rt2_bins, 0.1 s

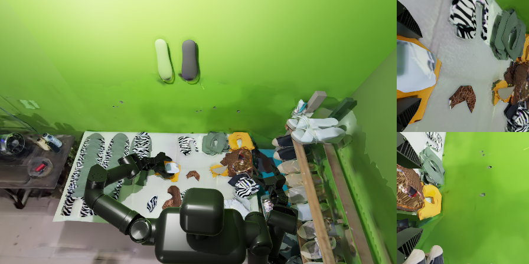R 370 -328 233, 93 26 -26, 27 -96 -1, 94. L 430 181 5, 17 -72 -67, -97 -25 3, 94. Camera -91 15 1328, 52 1 -85, 3 -100 1

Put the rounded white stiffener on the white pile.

0 128 128 128 128 128 128 0 128 128 126 128 128 128 0
